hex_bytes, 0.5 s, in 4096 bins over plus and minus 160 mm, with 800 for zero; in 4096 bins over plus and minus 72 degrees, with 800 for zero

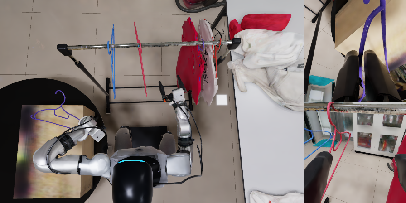R 107 955 270, -32 9 94, 95 2 32, 77. L -279 1014 76, -32 94 9, -64 -15 -75, 4. Camera 1863, 3 98 18, 100 -3 0

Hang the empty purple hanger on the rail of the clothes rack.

80080080080080080000092A517782B3B83E969FFF
